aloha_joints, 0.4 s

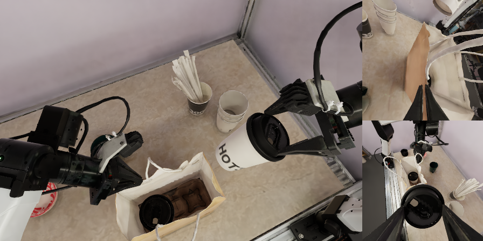R joints 19 84 121 -92 -37 -40, 223 -213 408, 24 72 -65, 95 -32 0, 70. L joints -35 126 137 -90 50 41, 285 45 256, -34 -69 -63, -89 3 45, 6. Camera 153 -1 762, 39 -18 -90, -42 -91 0
[-0.607, 2.193, 2.384, -1.576, 0.871, 0.709, 0.07, 0.335, 1.460, 2.118, -1.601, -0.640, -0.691, 0.74]

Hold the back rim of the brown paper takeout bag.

[-0.607, 2.190, 2.368, -1.557, 0.823, 0.713, 0.02, 0.334, 1.463, 2.110, -1.591, -0.635, -0.682, 0.69]
